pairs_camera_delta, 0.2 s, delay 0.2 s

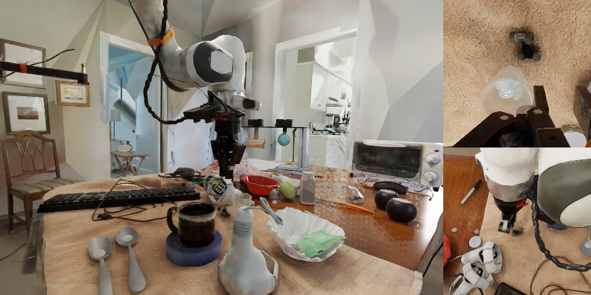R 12 70 596, -2 99 11, -53 -10 84, 23. Camera 242, 2 -100 -9

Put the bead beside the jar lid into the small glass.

position x=+56 y=+15 z=+38 rotation rx=-1.6 ry=-0.5 rz=+0.3 grip=-1
